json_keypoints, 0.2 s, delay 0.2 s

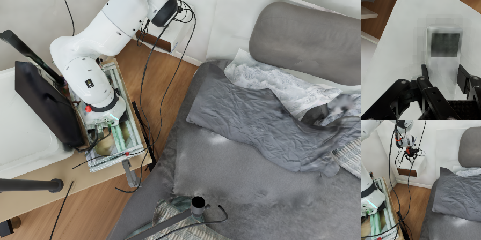R 446 484 189, 0 0 -100, -94 35 0, 42. Camera 167 -456 1215, 11 28 -95, 93 -37 0
{"arm": {"points": [445.7, 484.6, 309.2, 474.9, 473.8, 189.2, 417.0, 495.1, 189.1]}}

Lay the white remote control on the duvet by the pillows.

{"arm": {"points": [439.1, 413.2, 366.4, 448.2, 408.6, 246.3, 428.5, 417.2, 246.4]}}
